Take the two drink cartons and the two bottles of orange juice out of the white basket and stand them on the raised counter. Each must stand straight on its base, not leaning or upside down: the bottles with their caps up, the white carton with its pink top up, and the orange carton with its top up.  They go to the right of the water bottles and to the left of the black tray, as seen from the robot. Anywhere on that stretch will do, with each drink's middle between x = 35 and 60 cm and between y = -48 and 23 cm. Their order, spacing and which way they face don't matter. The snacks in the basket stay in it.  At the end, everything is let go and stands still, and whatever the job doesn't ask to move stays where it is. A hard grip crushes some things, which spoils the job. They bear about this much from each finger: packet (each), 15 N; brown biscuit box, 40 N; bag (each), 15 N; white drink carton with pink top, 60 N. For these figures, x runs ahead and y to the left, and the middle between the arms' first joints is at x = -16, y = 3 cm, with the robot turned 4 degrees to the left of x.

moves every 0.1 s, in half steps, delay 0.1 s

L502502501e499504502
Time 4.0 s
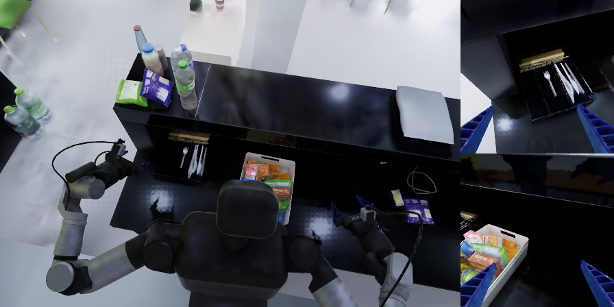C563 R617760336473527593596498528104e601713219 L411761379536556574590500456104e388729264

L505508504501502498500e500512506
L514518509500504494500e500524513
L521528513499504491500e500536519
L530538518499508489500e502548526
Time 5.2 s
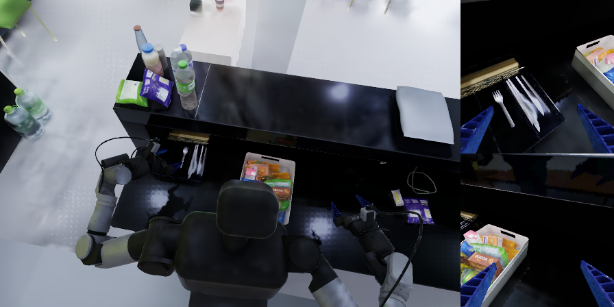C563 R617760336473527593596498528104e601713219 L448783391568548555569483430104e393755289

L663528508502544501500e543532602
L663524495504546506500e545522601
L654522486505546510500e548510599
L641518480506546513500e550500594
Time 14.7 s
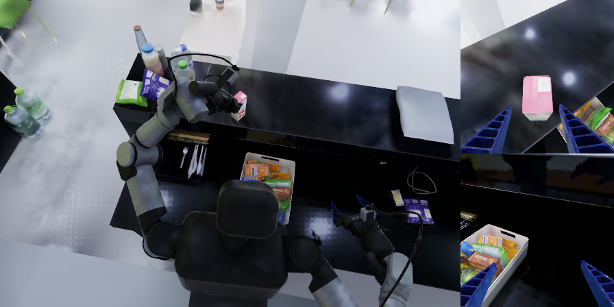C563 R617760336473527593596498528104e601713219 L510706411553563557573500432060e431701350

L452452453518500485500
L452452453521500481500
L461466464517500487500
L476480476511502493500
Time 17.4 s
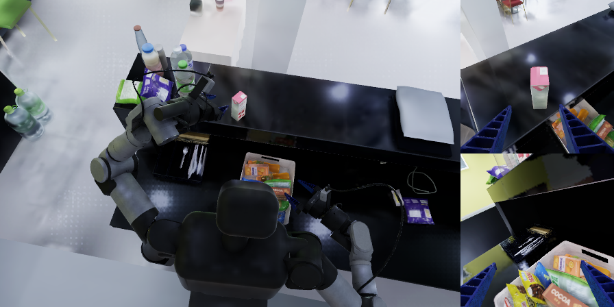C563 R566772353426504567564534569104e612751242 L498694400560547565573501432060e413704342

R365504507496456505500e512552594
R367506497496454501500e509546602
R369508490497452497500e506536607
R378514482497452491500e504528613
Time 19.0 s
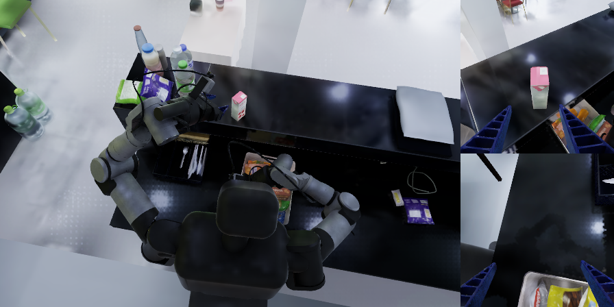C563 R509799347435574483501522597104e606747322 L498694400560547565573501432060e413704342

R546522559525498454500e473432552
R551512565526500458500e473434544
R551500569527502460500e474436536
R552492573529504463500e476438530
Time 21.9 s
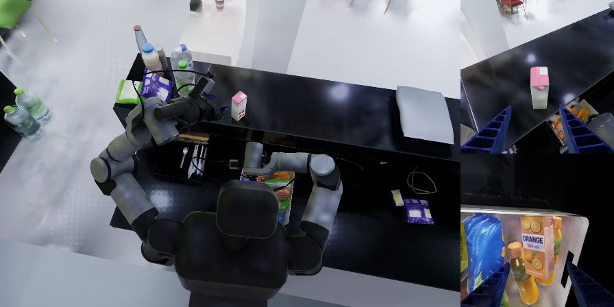C563 R534807388504595530505469595071e583715343 L498694400560547565573501432060e413704342

R497530510499500496500
R499526508e477504507
R498526508499500496500e475502507
R501524511500500494500
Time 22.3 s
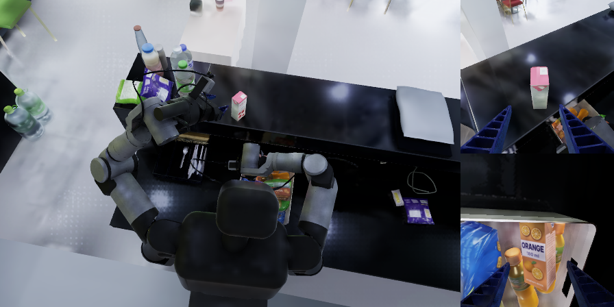C563 R534813390506595530504470595071e579717344 L498694400560547565573501432060e413704342

R497526510
R499526508499500496500
R499526508
R501528509
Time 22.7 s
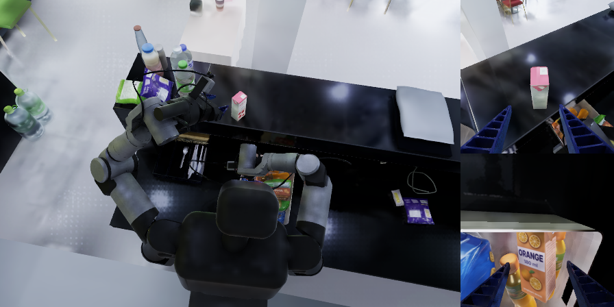C563 R534818392509595530503470595071e575720345 L498694400560547565573501432060e413704342

R503526509501500498500
R502528507
R502528507
R503520503
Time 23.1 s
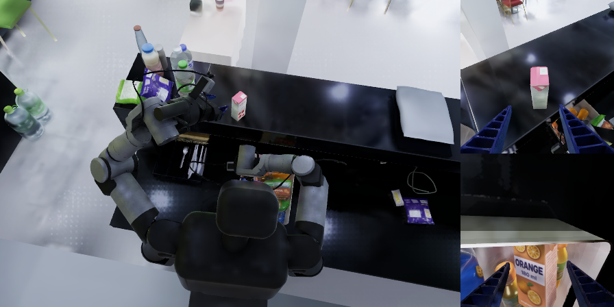C563 R534823394510595530502470595071e572723345 L498694400560547565573501432060e413704342

R503520505
R502526507
R503520503
R501514503
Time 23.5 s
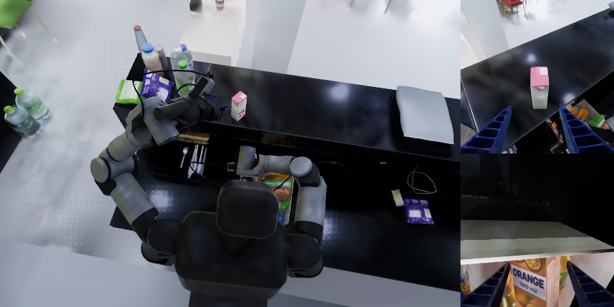C563 R534827395511595530502470595071e571726345 L498694400560547565573501432060e413704342

R501514504
R501510503500500500476e503518497
R500504500500500500476e505514497
R498500499499502502485
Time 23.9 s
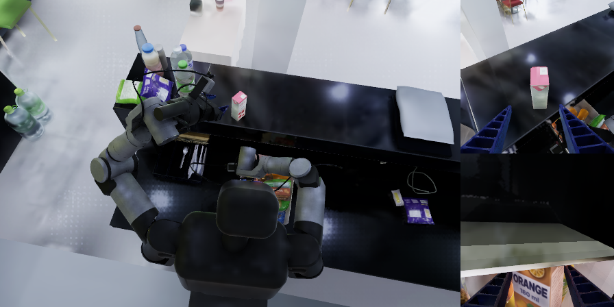C563 R535829395511595530502470595061e571729345 L498694400560547565573501432060e413704342

R500500500500502500487
R502500501500500500487
R502500501500500500487
R501490498
R499478497
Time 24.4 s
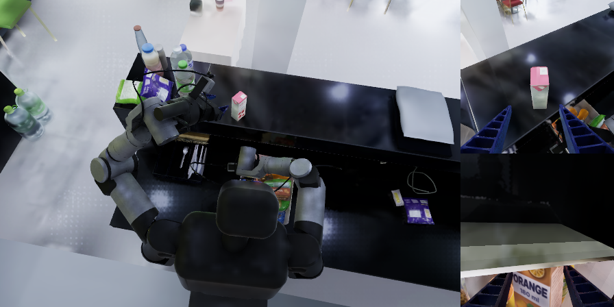C563 R535829395511595530502470595060e572728345 L498694400560547565573501432060e413704342

R496454494
R495434490501500504490
R497416482502500513490
R502406475502500520490
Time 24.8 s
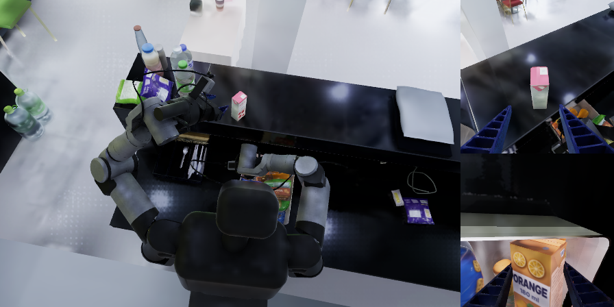C563 R535819393508595530504470595060e576722344 L498694400560547565573501432060e413704342

R503402470503498524490
R502400467502498526490
R500424473502498520490
R497446484504498514490
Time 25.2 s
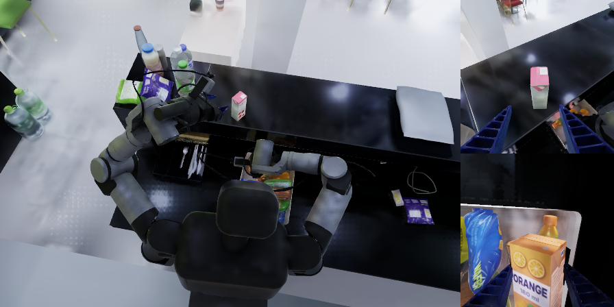C563 R537800387494595531509470595060e592712339 L498694400560547565573501432060e413704342

R495476490502498507490
R496490499
R496498499
R496496501
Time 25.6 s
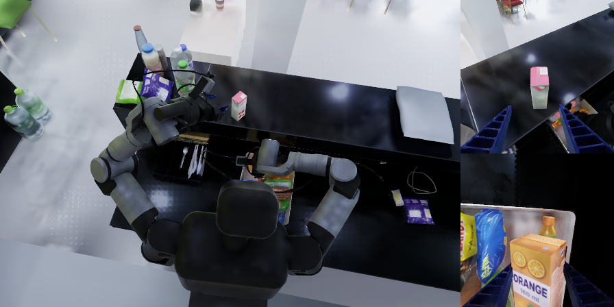C563 R537796385489594532509469595060e596709336 L498694400560547565573501432060e413704342

R497496501
hold
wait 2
R498490499500500506490
R496480499501500511490
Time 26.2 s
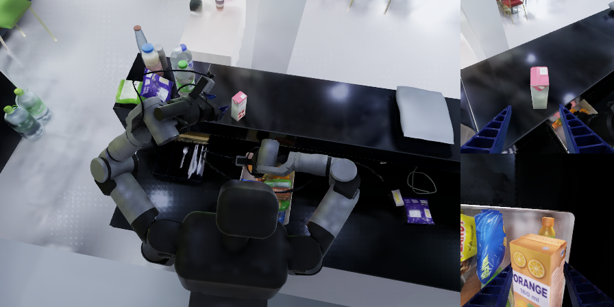C563 R536795386488594532509469595060e597708336 L498694400560547565573501432060e413704342

R495462496503502522490
R492448493507504532490
R494436494507504536490
R490434491507502538490
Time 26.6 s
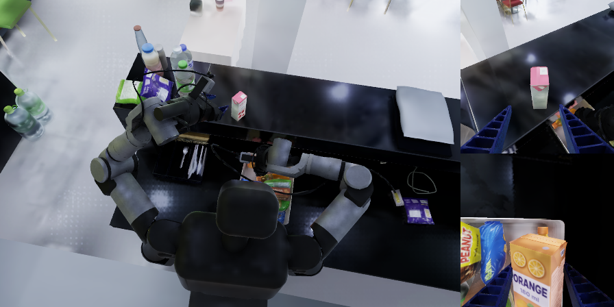C563 R535786385472589536517468593060e606706329 L498694400560547565573501432060e413704342

R492432493507504538490
R490434491507504538490
R490432491509502538490
R492434491507504538490
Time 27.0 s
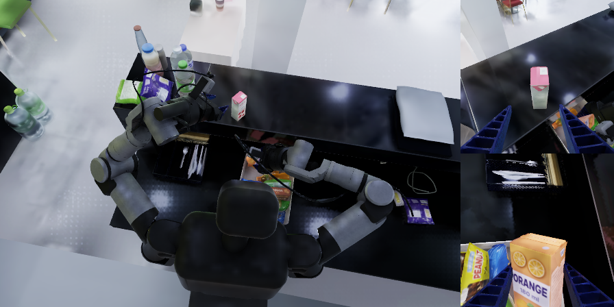C563 R532771384450576541528470591060e617704316 L498694400560547565573501432060e413704342

R495430496507504538490
R494426498509504538490
R495420503509504538490
R495418503507504538490
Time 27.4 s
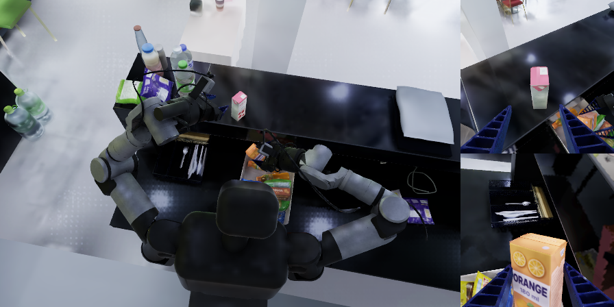C563 R530756383432557546538474589060e624703304 L498694400560547565573501432060e413704342

R498416508507506538490
R498416508507506538490
R498416506507504538490
R498418506507504538490
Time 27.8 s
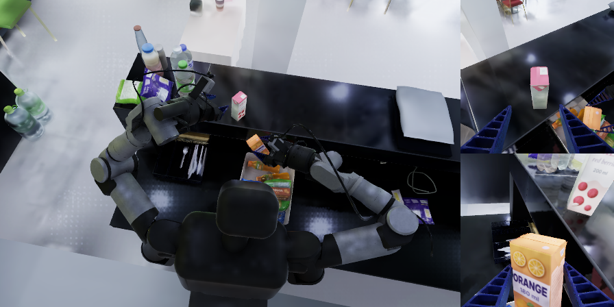C563 R529738383420533550547481587060e627703297 L498694400560547565573501432060e413704342

R499418508507506538490
R499416508507506538490
R502422520506504533490
R509428532505504529490
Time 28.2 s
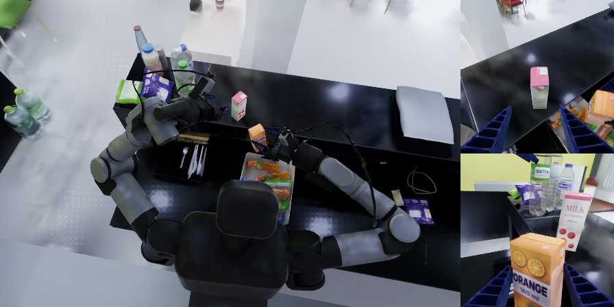C563 R528720385416508554553491584060e628709294 L498694400560547565573501432060e413704342

R518436556505502523490
R522444570503502516490
R521462559501502509490
R513480538503502505490
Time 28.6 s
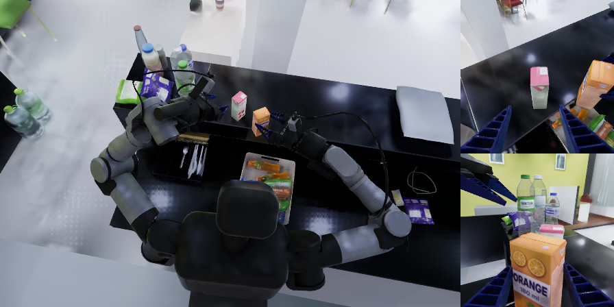C563 R531708395417495555555496583060e627716300 L498694400560547565573501432060e413704342

R510492528501500504490
R508492528501500504490
R508492528
R507502525
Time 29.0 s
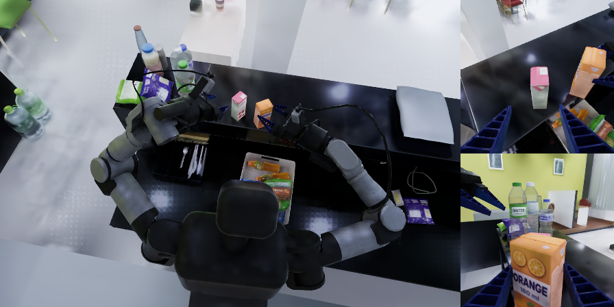C563 R533705401417492555555497583060e625719305 L498694400560547565573501432060e413704342

R507512525
R506518527499500502490
R505514523
R504516520
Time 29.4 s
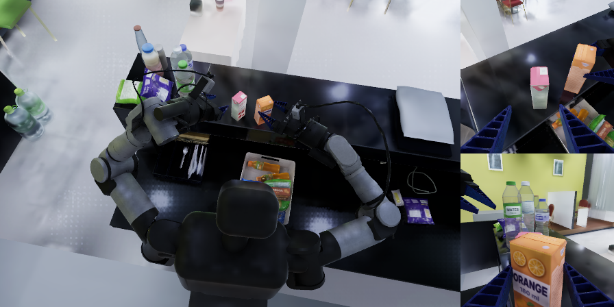C563 R534707406417491555555497583060e624721308 L498694400560547565573501432060e413704342

R504520520
R503522522
R503516516
R503516509
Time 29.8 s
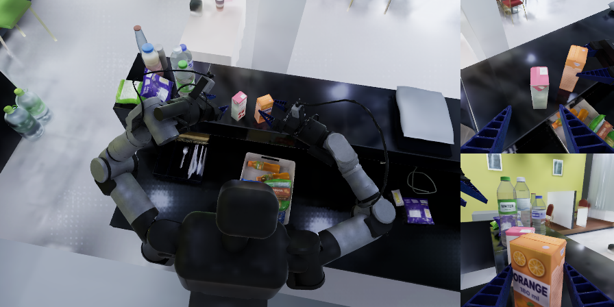C563 R535711410417491555555497583060e622724311 L498694400560547565573501432060e413704342

R501520509
R502520507
R501512503
R502506501500502500520
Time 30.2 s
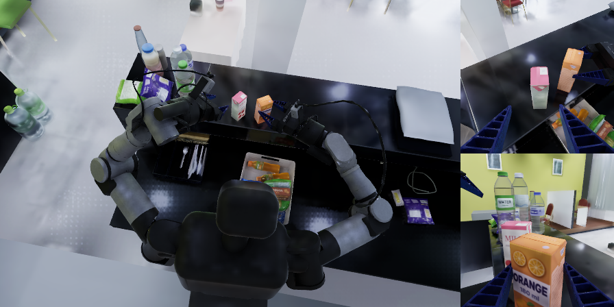C563 R535714411417491555555497583060e621726312 L498694400560547565573501432060e413704342

R502504501500500500520
R500502500500500500514
R499504502
R500504500
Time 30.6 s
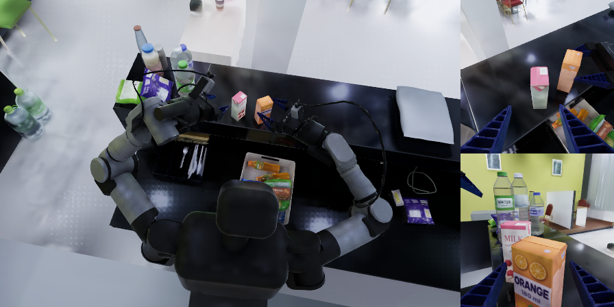C563 R535714412417490555556497583078e622727312 L498694400560547565573501432060e413704342

R500504500
R500504500
R511496493
R519488485
R534468473500500500495
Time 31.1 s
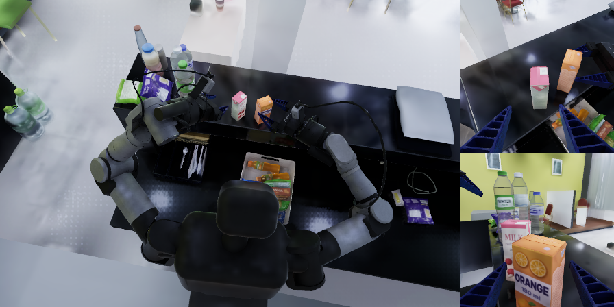C563 R536713411417491555556497583078e622726310 L498694400560547565573501432060e413704342

R542456461501500498495
R520446443499500491485
R489444429496500486488
R463438419497500482485
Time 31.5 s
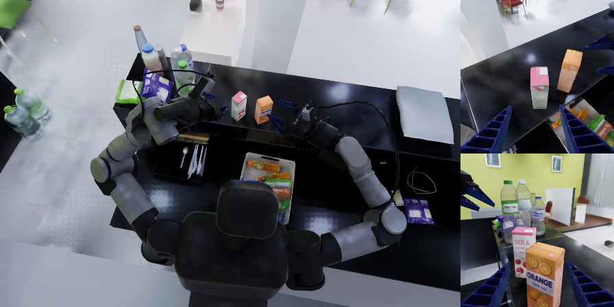C563 R542705402417495556556497583066e626717302 L498694400560547565573501432060e413704342

R453438416498500480491
R461454433499500483495
R472468455502500488500
R488484479
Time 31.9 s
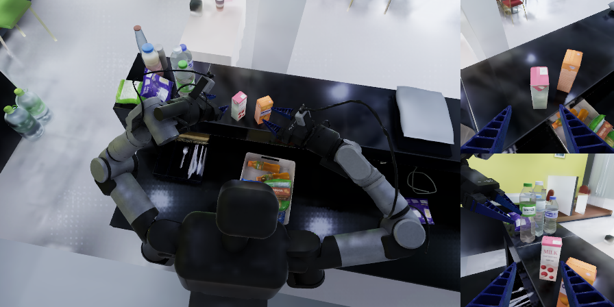C563 R534694387418506556556492583055e627701292 L498694400560547565573501432060e413704342

R496492492
hold
hold
R498506499498500499500e499502502
R491524501494498498500e498506512
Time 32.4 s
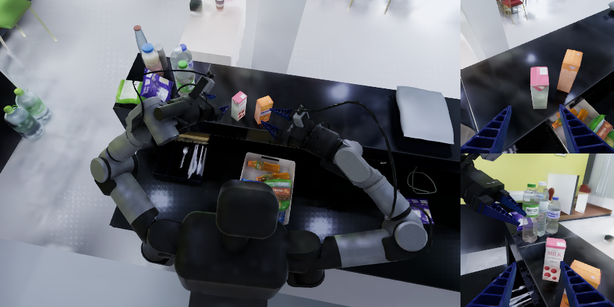C563 R533693386418507556556491582055e627699292 L498694400560547565573501432060e413704342

R482550503489492494500e498514525
R472576504482490490500e494518538
R465598505476490488500e490522549
R456622501474486483500e486524558
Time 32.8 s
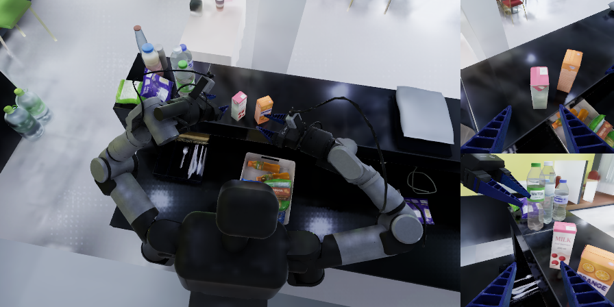C563 R529705386416517551551497586055e626702297 L498694400560547565573501432060e413704342

R451646495470484476500e479524567
R450662486469484467500e470522574
R454674479470484461500e460520578
R464682474470486455500e452514579
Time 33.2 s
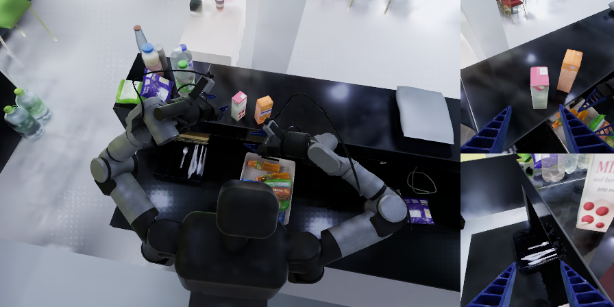C563 R519737384417543535542506591055e621707311 L498694400560547565573501432060e413704342

R480686471473488445500e443508578
R500680473482490440500e434502575
R523668480489492436500e429496570
R545650491496492434500e424492562
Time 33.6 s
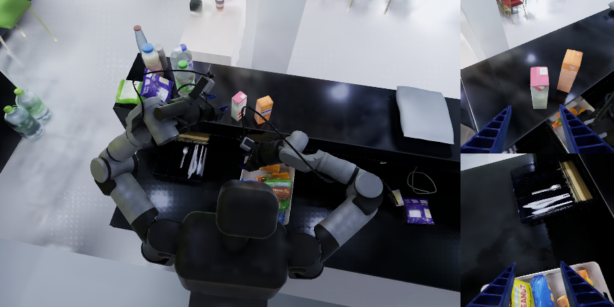C563 R518779379444581519537504593055e607708328 L498694400560547565573501432060e413704342

R561624507502494434500e422488555
R572596523511498434500e422486546
R576566537519498439500e427484538
R574540545521498446500e435484527
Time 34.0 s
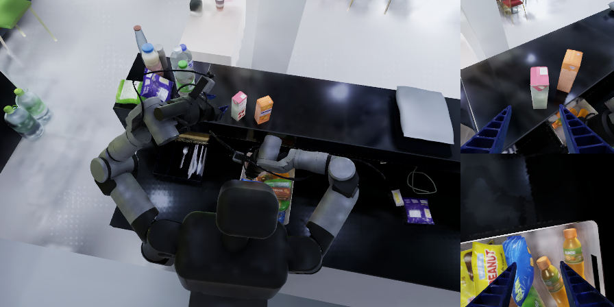C563 R530799381481596523533484593055e593706337 L498694400560547565573501432060e413704342

R567520547523498455500e443484520
R553504544522498465500e453486514
R537496535517498474500e465490510
R520494523511498485500e477494505
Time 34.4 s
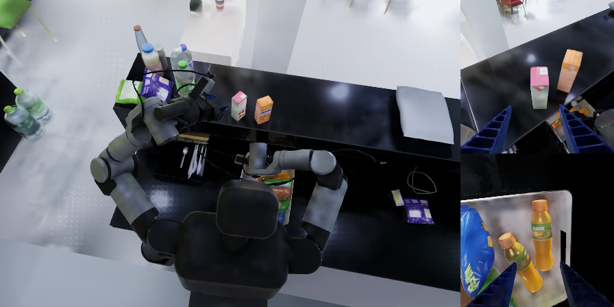C563 R542803390509592537523462589055e583704341 L498694400560547565573501432060e413704342

R507498511504500493500e491498501
R503498503
hold
hold
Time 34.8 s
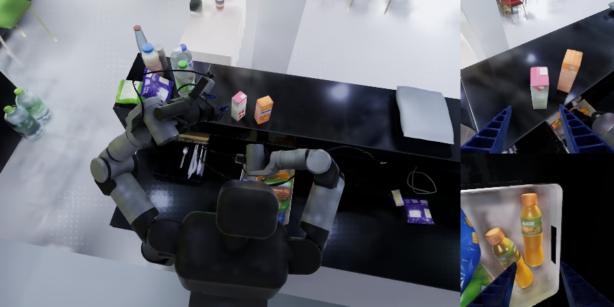C563 R544802392514590540521458588055e580703342 L498694400560547565573501432060e413704342

hold
R501510504
R502520507
R502528507
R502528507499500497500e506544506
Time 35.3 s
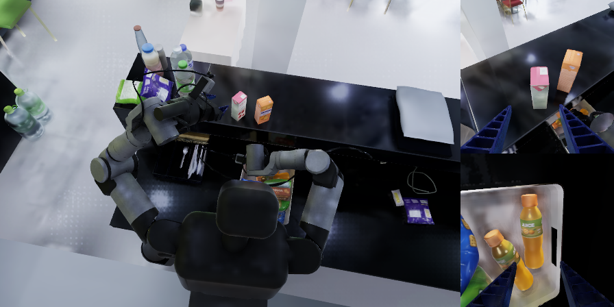C563 R544805393514590540521458588055e580705342 L498694400560547565573501432060e413704342

R502530507e506548506
R499526504
R500524506
R501526509501498498500
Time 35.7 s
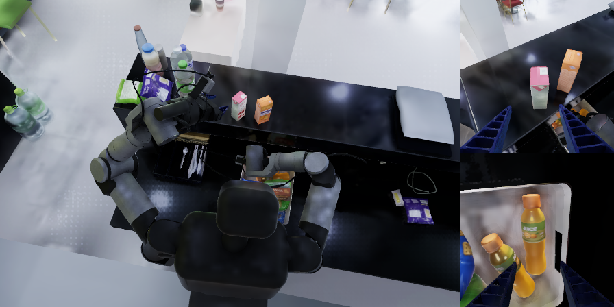C563 R545810394515591540521458588055e580712343 L498694400560547565573501432060e413704342

R504530508
R502526507e499534502
R502526507499500497500e499536502
R500528506
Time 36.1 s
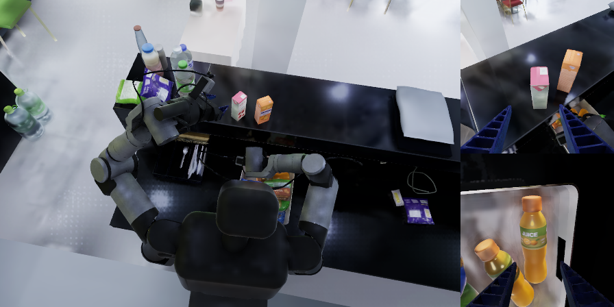C563 R545815396516590540519457588055e579717344 L498694400560547565573501432060e413704342

R501528509
R501524509
R502526507499500497500
R501528509
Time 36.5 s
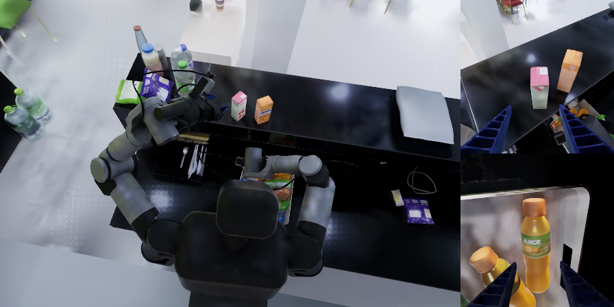C563 R546820398517590539519458589055e578722344 L498694400560547565573501432060e413704342

R503530509e496534499
R504520506e501528496
R503520505
R503522509
